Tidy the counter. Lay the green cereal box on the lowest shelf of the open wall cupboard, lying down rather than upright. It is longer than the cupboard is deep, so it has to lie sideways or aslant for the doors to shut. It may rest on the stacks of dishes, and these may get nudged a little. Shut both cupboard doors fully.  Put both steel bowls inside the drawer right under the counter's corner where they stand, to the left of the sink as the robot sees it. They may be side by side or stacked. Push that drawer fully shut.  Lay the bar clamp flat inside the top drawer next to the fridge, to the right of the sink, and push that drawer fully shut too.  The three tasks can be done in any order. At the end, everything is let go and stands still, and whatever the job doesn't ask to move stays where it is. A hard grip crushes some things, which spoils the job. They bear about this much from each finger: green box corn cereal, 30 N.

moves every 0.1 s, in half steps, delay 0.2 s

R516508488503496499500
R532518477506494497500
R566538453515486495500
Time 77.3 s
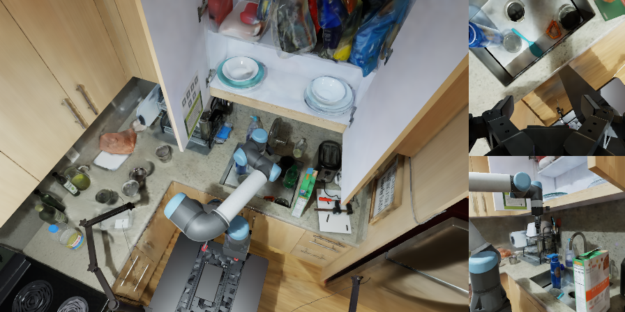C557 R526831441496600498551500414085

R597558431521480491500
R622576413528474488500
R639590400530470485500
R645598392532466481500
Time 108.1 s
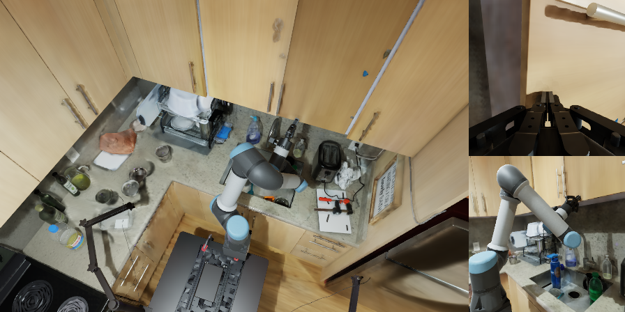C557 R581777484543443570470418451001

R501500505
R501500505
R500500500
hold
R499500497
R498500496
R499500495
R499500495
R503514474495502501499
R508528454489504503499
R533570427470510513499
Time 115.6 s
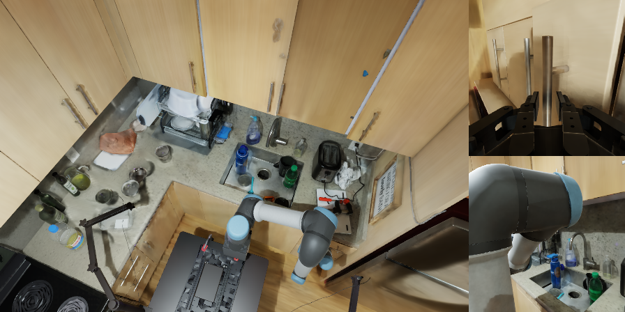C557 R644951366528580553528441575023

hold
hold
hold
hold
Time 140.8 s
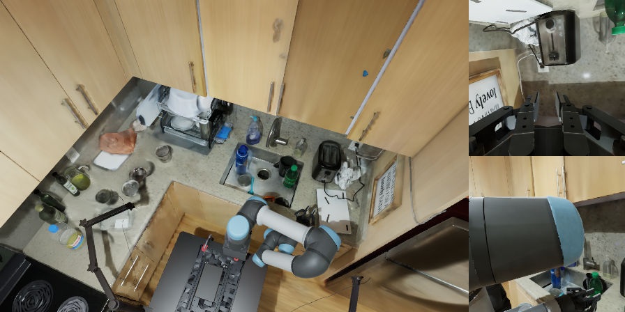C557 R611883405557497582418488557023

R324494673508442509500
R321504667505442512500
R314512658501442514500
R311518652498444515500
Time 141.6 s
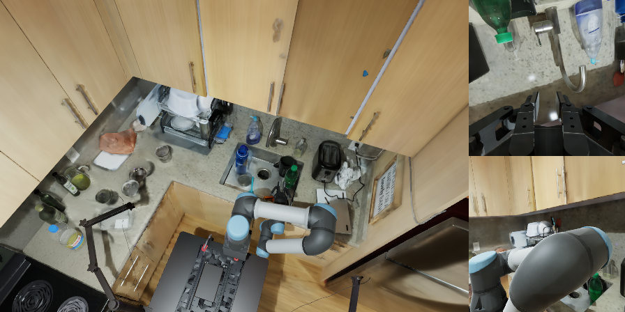C557 R569881446514494599403478512023

R291516615489456524500
R287512608487458527500
R283506599486462529500
R279500592482464531500
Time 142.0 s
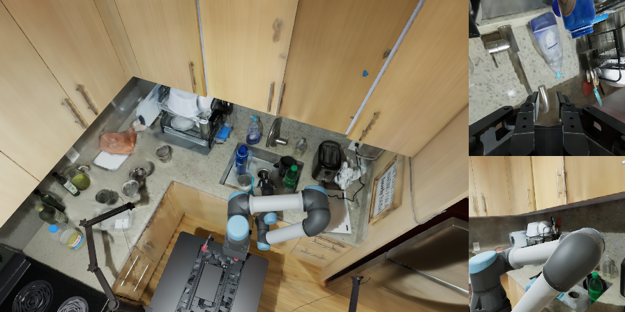C557 R545884461493498600405469493023

R276498581481468533500
R273496570479470532500
R267500555474472533500
R265504542470474531500
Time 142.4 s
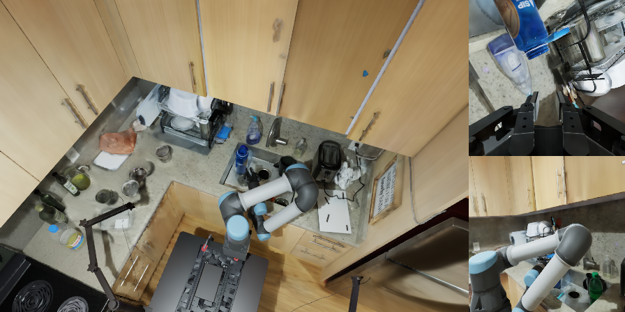C557 R519884473477503597412456481023

R265514523466474531500
R264524509464474530500
R267538492461474528500
R268548477460474525500
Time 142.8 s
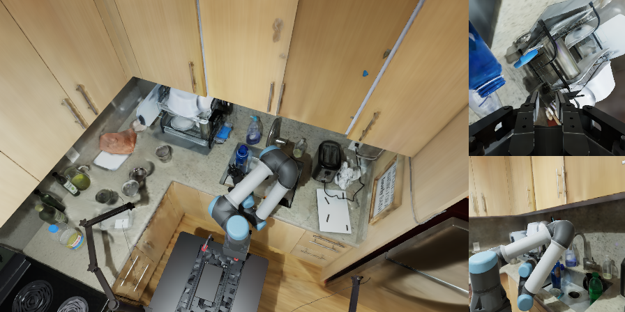C557 R490885479465510593422443477023

R273560461457474522500
R277568450457472522500
R283578439457470519500
R288586431457470519500
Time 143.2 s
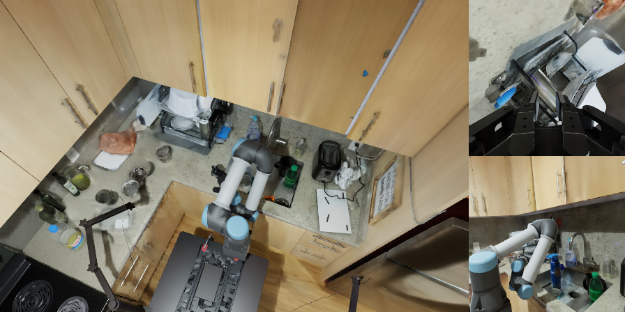C557 R462891477453520586431430479023

R295592423458468520500
R299598416458468520500
R306604409458468520500
R311608403458466520500
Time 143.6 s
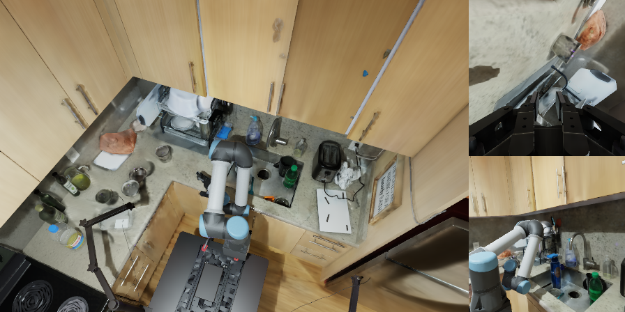C557 R436901469440530574440422483023

R316612394457466522500
R322616388457466522500
R328618382456466521500
R333620378456466521500
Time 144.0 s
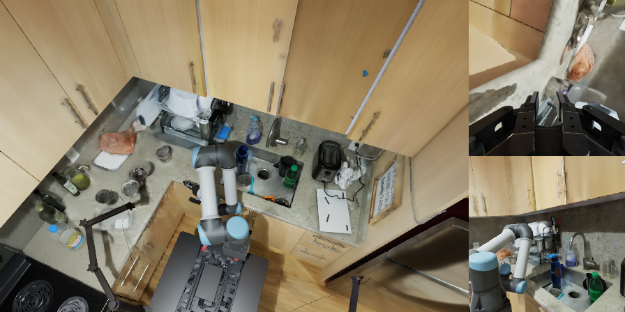C557 R413913458427535559450414489023

R338624372456466523500
R343626368456466523500
R354624369462468526500
R362622372463468527500
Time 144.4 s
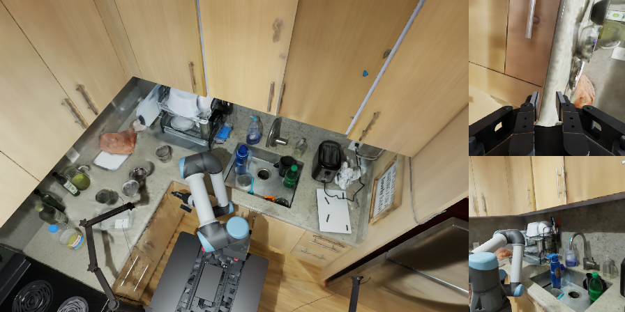C557 R392927444416537541459409498023

R387604396474474529500
R409588417482480527500
R440560447491488520500
R465536468495492513500
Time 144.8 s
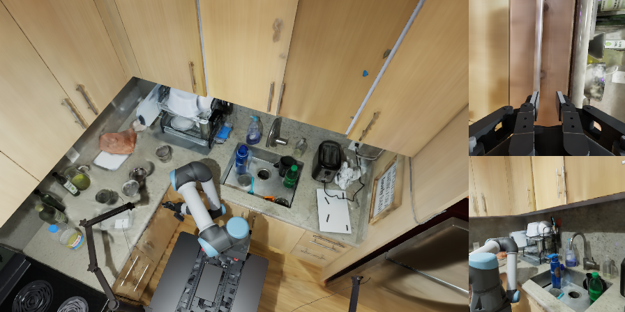C557 R376942429408532524469405507023

R482520483498496508500
R492508493
R497504498
hold
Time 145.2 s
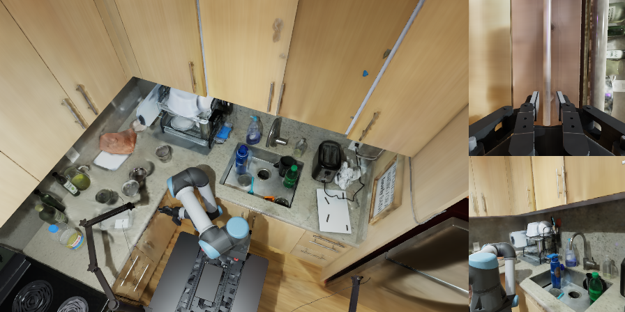C557 R370947424405526519475403509023

hold
hold
hold
hold
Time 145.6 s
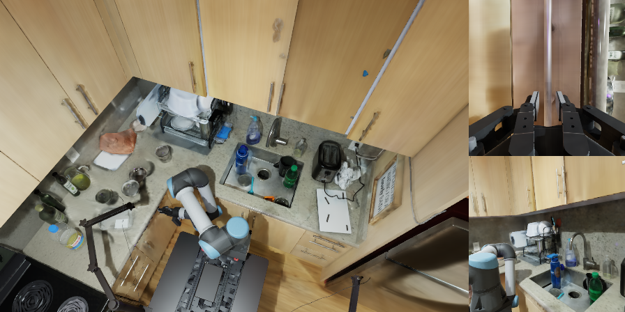C557 R369948424405525519476403509023

R482506503501502503500
R462510506501502505500
R447516508
R438518511
R447520508
R459518507
R496516495493496492500
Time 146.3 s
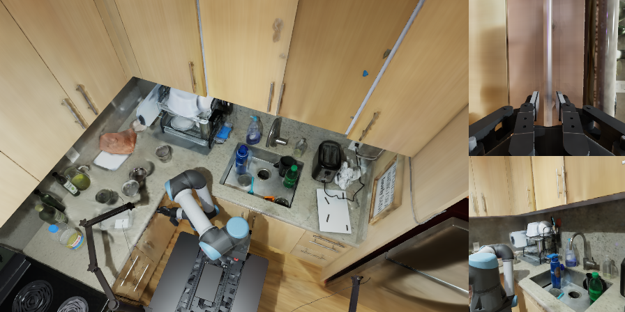C557 R364949425405523519478403508023

R530512485489492482500
R559508474484488475500
R578502469483484469500
R573500470478486462500
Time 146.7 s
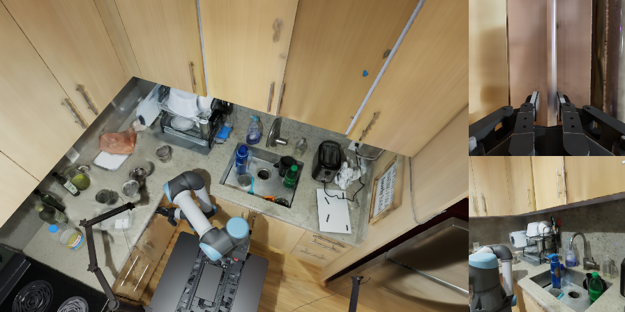C557 R362951424405526518476403510023

R560498477475490455500
R542498483471494439500
R528496488468498424500
R518498492468502415500
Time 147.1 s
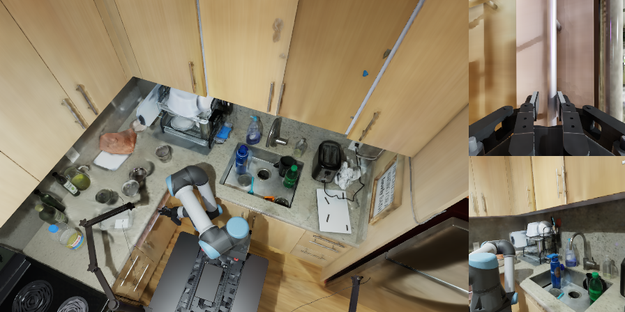C557 R370951421409540510461409515023

R516500493469504410500
R518502489473504422500
R520502489480502435500
R527504485486500453500
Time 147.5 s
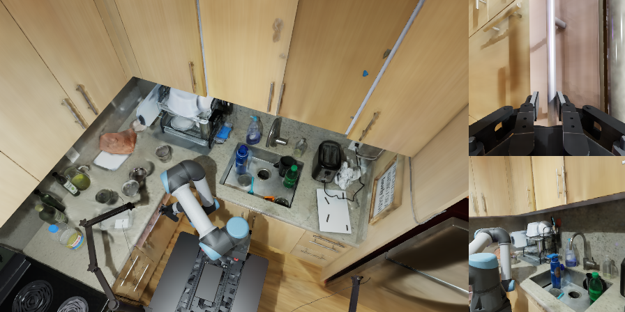C557 R372951421427568503435429527023

R532504484489500466500
R547504479492500474500
R559504474493500480500
R583504465494500483500
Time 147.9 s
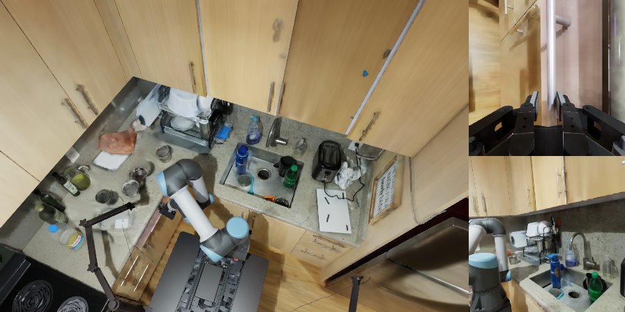C557 R374951420443582498422446531023

R601502457497502485500
R634502444499502486500
R661500434503504488500
R669500431503504490500
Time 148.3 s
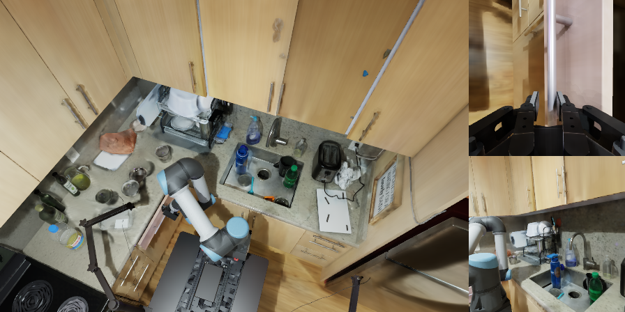C557 R382951417449586497418452532023

R672498431503504490500
R645498441501504494500
R619498451
R580498465
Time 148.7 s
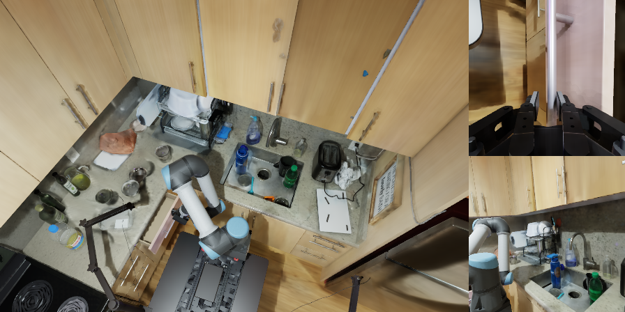C557 R401951409452588499417455533023

R550498478
R526500487
R514500492
R507500495
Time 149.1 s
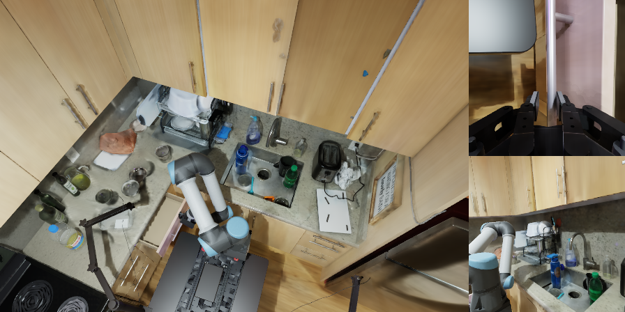C557 R412951405453588500417456534023

R505500496
R502500497
hold
hold
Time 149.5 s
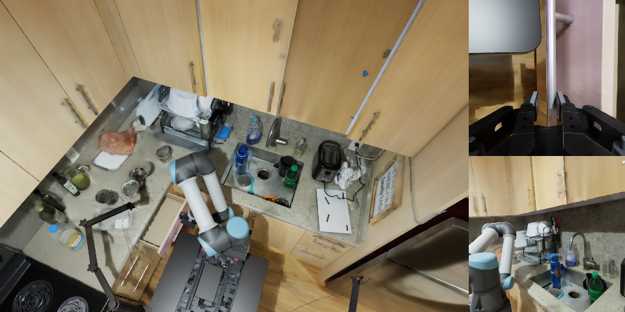C557 R413951405453588500417456534023

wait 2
R507480500
R515458502500498500500
R505420515505498499500
R494386531510498499500
R466358552514498499500
R442338568519498499500
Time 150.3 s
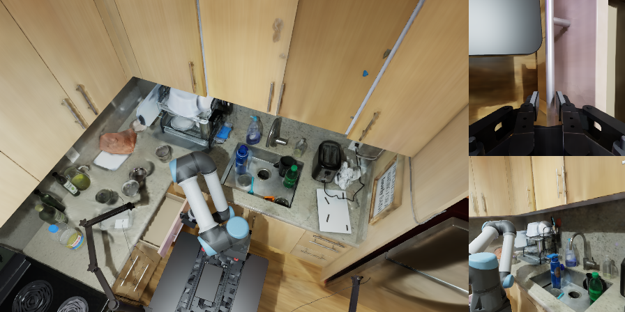C557 R414947404454589499416457534023

R422330582522498499500
R409326593523498497500
R394340612522494499500
R383356626520490498500
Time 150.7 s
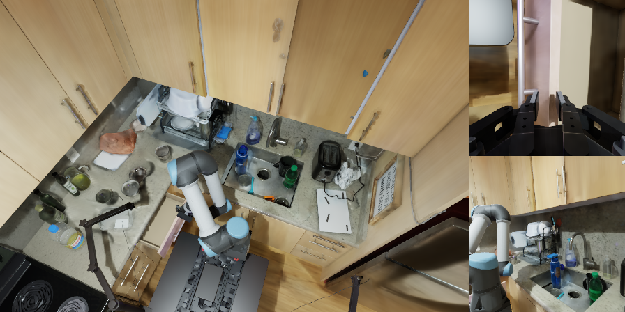C557 R409929411454589504416455530023

R374390647515486497500
R368418661511482497500
R364448671507478495500
R362468679505476496500
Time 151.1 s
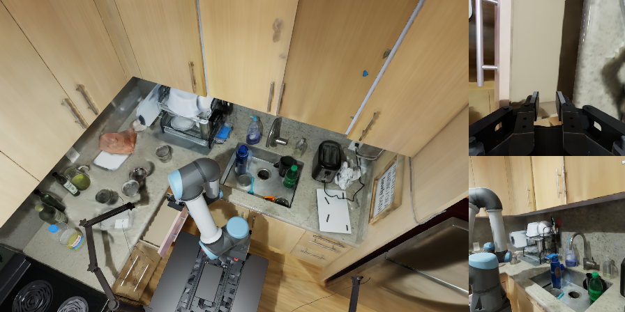C557 R396913425455589509414455524023

R363482682503474495500
R363492682503472495500
R363498682502472497500
R362500683500472496500
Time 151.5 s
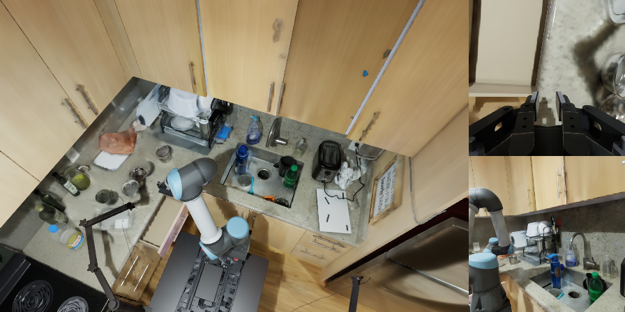C557 R380909446457590507411456515023

R368502676500474496500
R373502667500474496500
R397500639502478497500
R414498612501482498500
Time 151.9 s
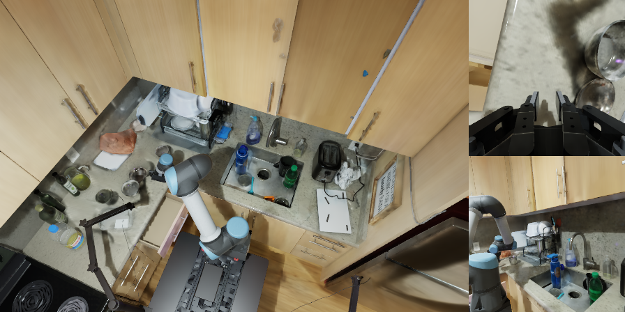C557 R365910467458591502409458505023

R443498575501488498500
R463496548500492500500
R478496526
R487496515
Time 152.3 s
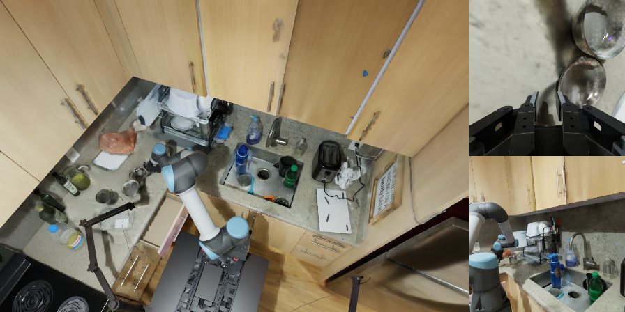C557 R354911481460591498409460497023

R491496508
R494496506
R495496504
R498496503
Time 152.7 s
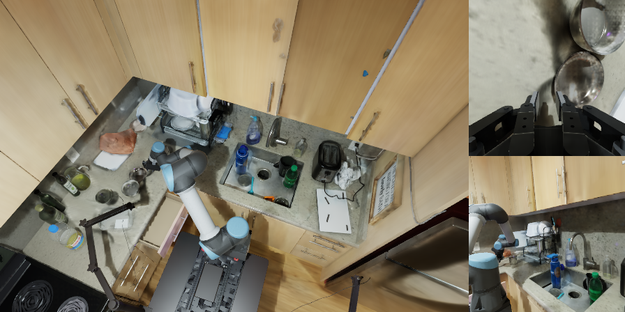C557 R352911483460591497409460496023

hold
hold
hold
hold
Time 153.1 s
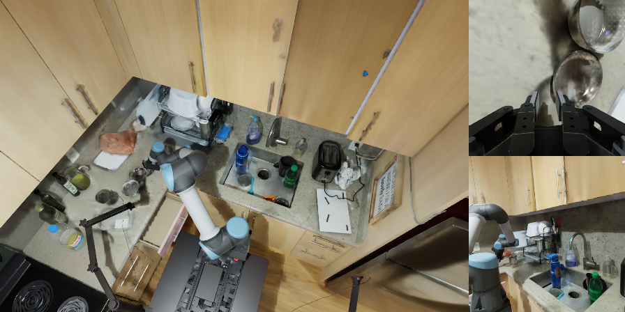C557 R352910484459591498409459496023

R488508497
R472518496
R461538496
R452556495
R454570496
R455578497
R464572498
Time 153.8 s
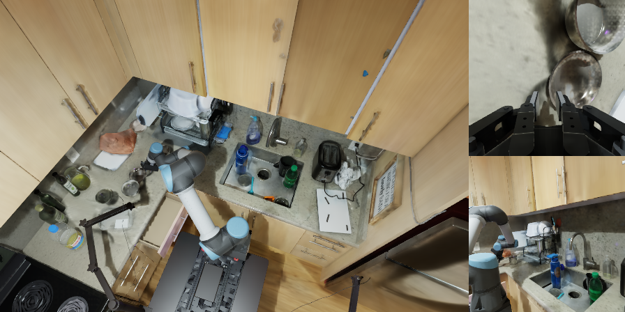C557 R348914484459591498409459496023

R470562499
R479544500
R488528500
R494516499503502499477
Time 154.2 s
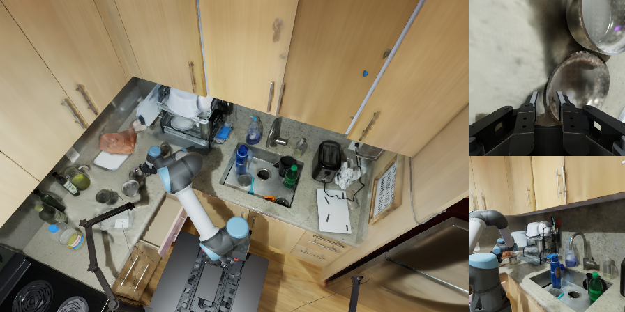C557 R343922483459591498409459496023

R498508499503502499477
R498504499503502499477
R501504498
R501504498500500500489
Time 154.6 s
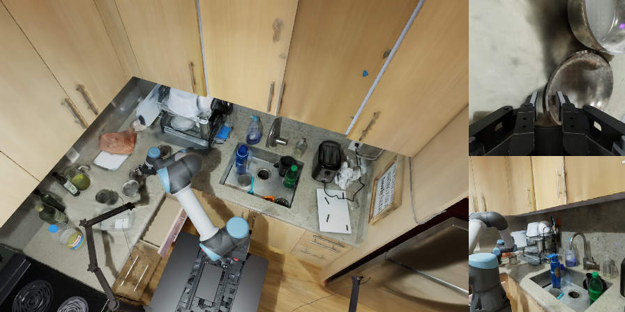C557 R342924483459591498409459496017

R502506497
R502506497
R502506497
R502506497
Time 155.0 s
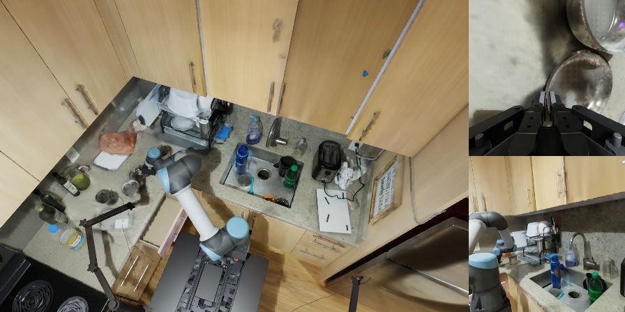C557 R342924484459591499409459496005

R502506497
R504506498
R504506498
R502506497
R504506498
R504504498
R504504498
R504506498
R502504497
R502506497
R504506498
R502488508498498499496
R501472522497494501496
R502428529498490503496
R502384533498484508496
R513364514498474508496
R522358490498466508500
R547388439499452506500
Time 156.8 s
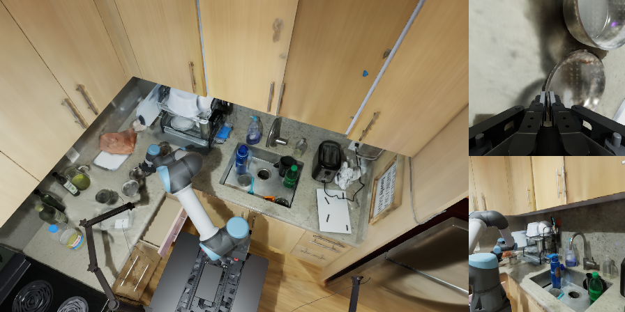C557 R342918486458591497409458493003

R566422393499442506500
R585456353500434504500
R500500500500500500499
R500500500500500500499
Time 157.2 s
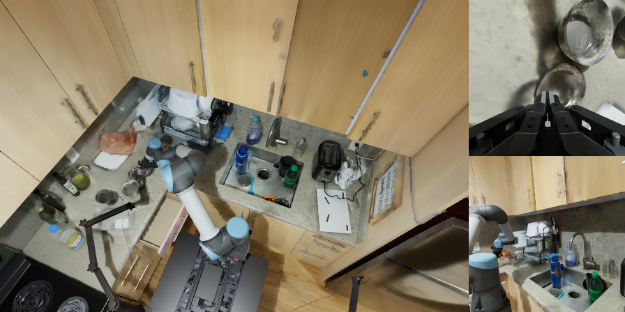C557 R347906480458590489413456477001

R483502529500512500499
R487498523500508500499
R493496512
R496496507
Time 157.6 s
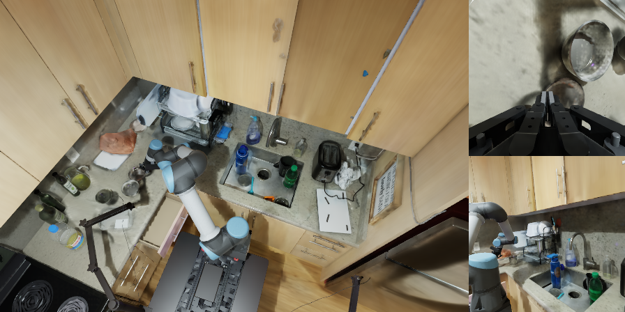C557 R349905477458590486414456473001

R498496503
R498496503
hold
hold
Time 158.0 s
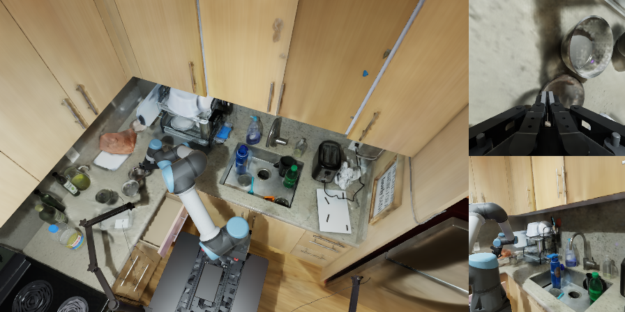C557 R348905478458590487414456474001

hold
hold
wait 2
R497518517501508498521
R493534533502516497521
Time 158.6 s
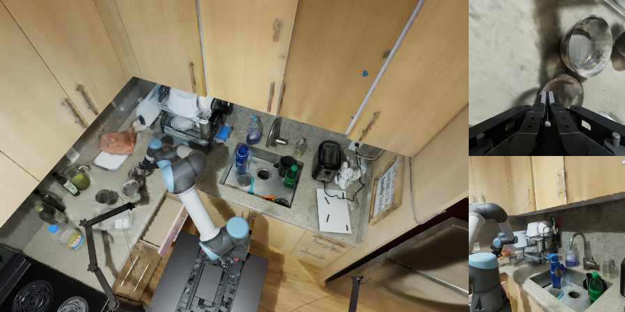C557 R348905478458590487414456474001

R485558549503524495521
R478576561503530495521
R471590550503526495510
R463600536502518497500
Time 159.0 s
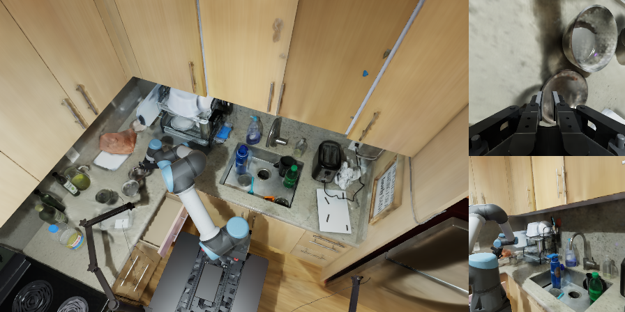C557 R347908481458590489412457478018

R466592519502512497500
R467580509501506498500
R477556503
R486536501
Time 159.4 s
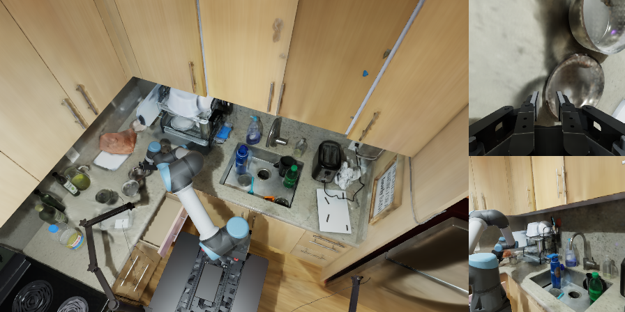C557 R343919486459591494410459486022

R491520499500500500478
R496510500500500500478
R498504499500500500478
hold
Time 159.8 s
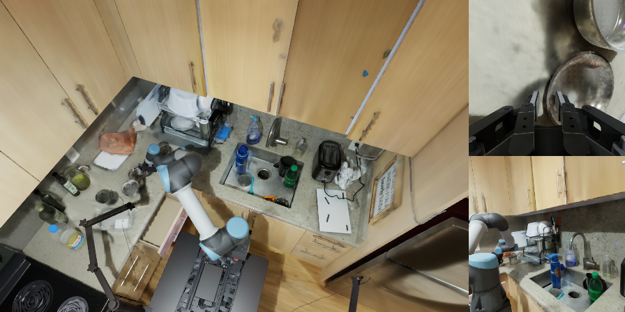C557 R341925487459591494410459487022

R500498500500500500489
R501498498500500500495
R503498499500500500495
R503498499500500500495
